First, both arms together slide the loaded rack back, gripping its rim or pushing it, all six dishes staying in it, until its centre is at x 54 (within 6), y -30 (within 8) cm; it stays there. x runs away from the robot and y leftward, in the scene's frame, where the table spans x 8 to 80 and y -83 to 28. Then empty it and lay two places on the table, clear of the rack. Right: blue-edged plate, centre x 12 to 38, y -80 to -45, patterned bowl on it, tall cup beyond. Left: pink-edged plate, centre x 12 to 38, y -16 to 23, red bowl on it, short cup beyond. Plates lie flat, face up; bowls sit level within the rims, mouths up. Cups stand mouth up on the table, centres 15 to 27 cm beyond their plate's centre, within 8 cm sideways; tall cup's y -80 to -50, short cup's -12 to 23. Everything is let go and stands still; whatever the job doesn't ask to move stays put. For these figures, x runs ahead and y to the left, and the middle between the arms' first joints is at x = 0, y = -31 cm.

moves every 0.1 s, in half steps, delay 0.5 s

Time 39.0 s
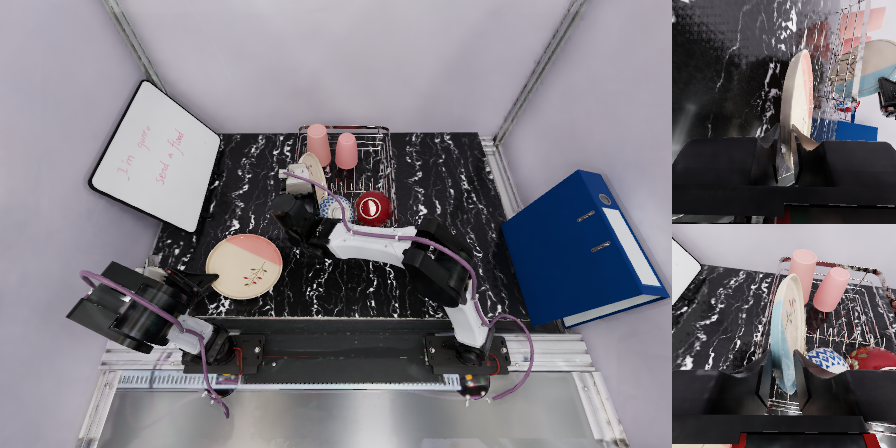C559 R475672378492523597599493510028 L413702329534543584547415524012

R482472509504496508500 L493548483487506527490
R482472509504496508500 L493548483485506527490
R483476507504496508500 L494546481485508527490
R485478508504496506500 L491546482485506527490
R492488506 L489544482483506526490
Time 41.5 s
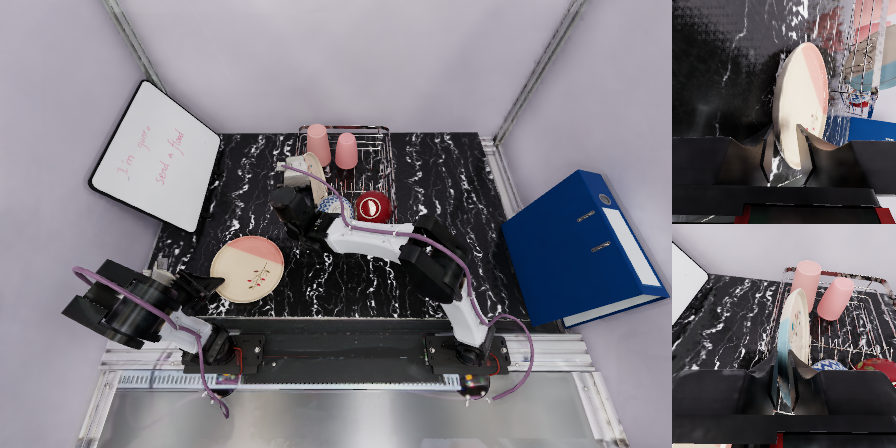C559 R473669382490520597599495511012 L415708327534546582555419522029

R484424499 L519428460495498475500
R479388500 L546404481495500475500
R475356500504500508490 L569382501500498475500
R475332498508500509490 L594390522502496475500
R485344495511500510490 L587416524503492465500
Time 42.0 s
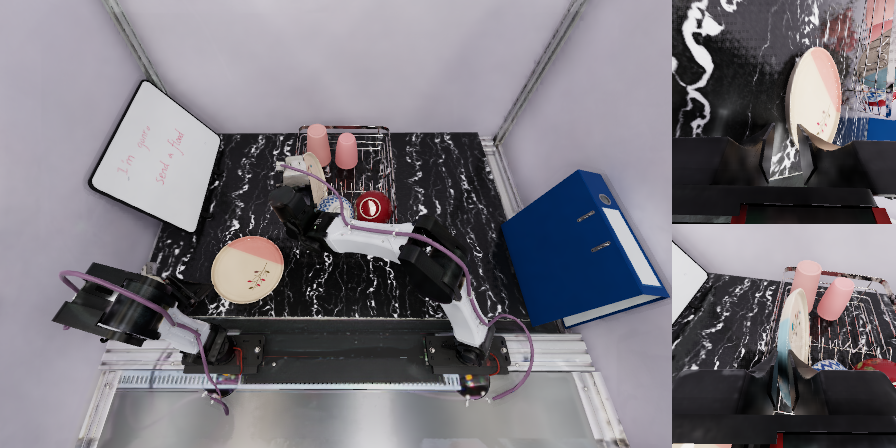C559 R473669382490521597599494511012 L407708322527550582564427524030

R493346489513502511490 L596436527500488460500
R498380487511502506490 L598456521497484451500
R511378478506502496490 L613460526495486456500
R524368472505502491490 L613454533496486467500
R531378470504504489490 L602460529495484465500
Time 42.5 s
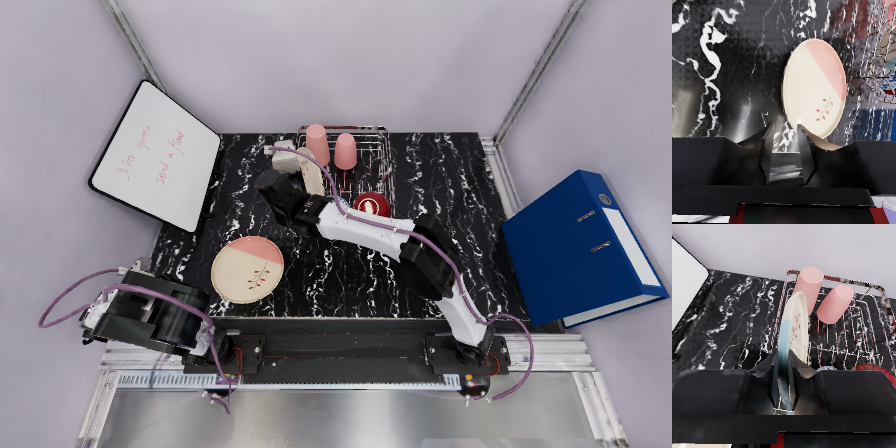C559 R468660385491526596599492512012 L407698319523559578578442522031

R557396460502504480490 L597468525491482463500
R577420451501506471490 L592478521486478460500
R586440450498506466490 L589486516481480462500
R605430442499506464490 L585486517481480469500
R619406438504508470490 L574490518478476472500
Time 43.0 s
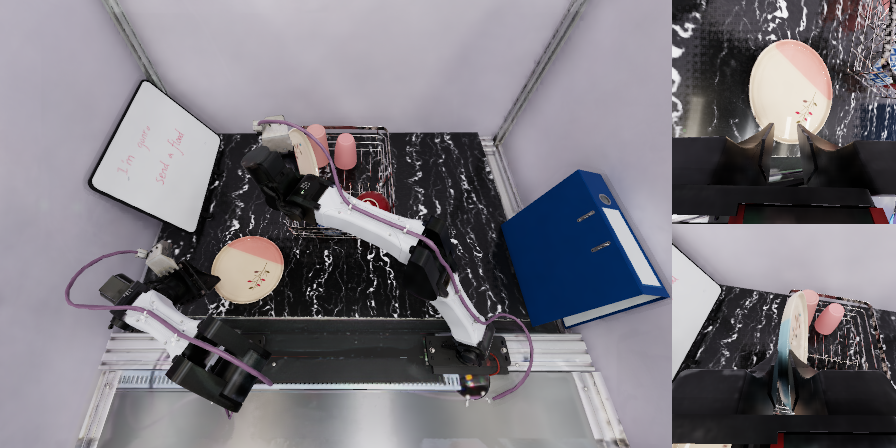C559 R467644384490526596599492513012 L419691324521560577584449517031

R605390448510508482490 L551496510480474472500
R582388461515508492490 L528496505485472474500
R579398463516508490490 L523490507486472479500
R592424456512508481490 L545486510487480483500
R613442444509510473490 L572482513485490487500
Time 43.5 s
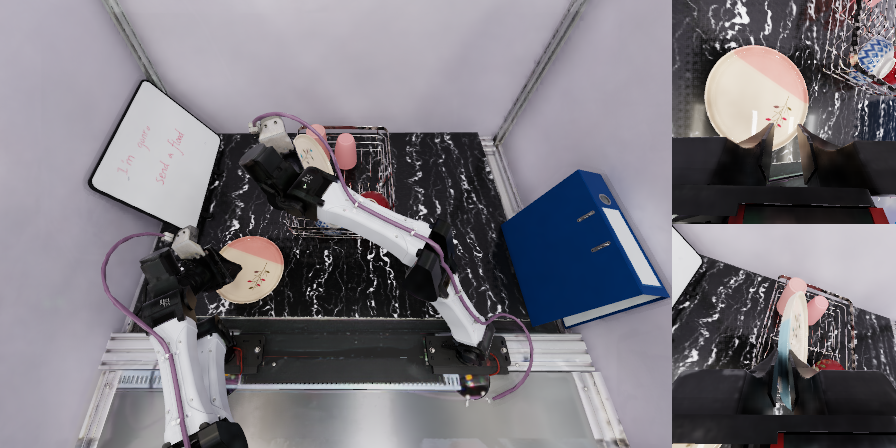C559 R474645379494536593595473517012 L434686329523560576586451513031

R627442440508510469490 L572478517484490491500
R608426453513510479490 L543480516487482487500
R607428457517510480490 L540480519487478489500
R609438455518510478490 L543480518489480490500
R619456450515510473490 L564478517487486494500
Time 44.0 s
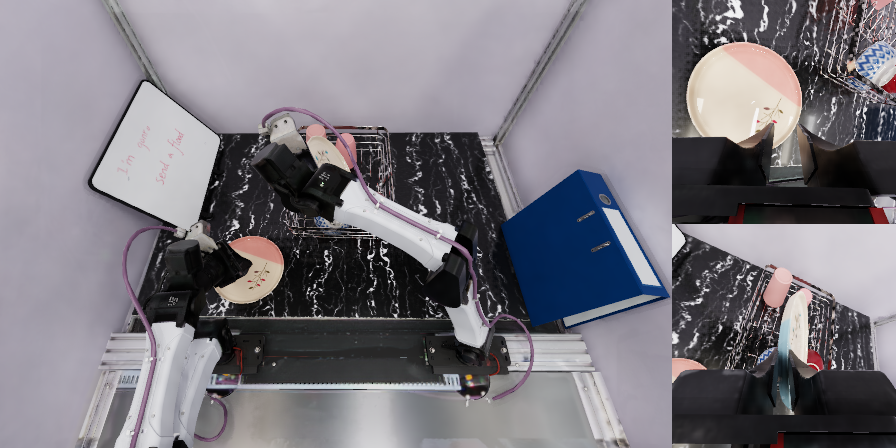C559 R484641373496540592591464519012 L440686331519564575586453519031

R599450461516510478490 L553484511489488490500
R598450463518510478490 L547486511486486491500
R601456461518510476490 L545486510485486493500
R616472454516510471490 L558478515487488496500
R598462463516510476490 L551486504485490493500
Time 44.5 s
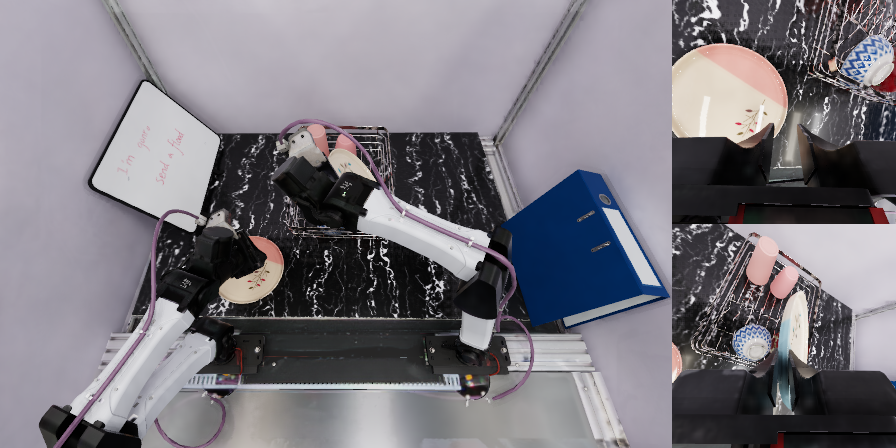C559 R497643365501545589585453523012 L450683335515567572589459519031

R600462465518510476490 L546496502482488496500
R602466466519510475490 L544494500484488497500
R615484457516510470490 L555488505483490501500
R597474468517510474490 L546496496482490498500
R597474468519510473490 L538500493481488500500
